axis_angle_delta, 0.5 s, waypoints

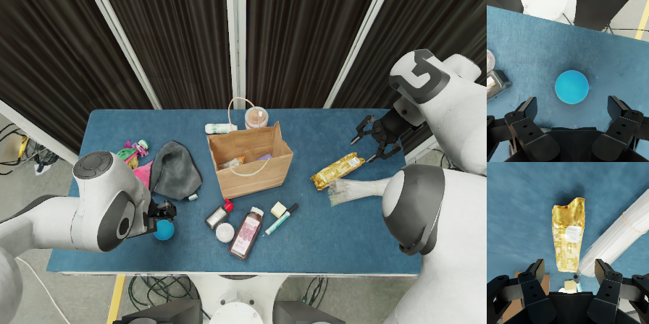R 553 -399 115, -31 49 -81, -85 -53 1, 62. L 321 222 119, -13 -4 -99, -25 97 -1, 85. Camera 182 -44 885, 39 2 -92, 2 -100 -2

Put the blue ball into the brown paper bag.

right position: 0.0 0.0 0.0; gripper: 6.2
left position: -0.7 -0.2 -8.3; rotation: -0.33 0.92 0.19 0.4; gripper: 7.8
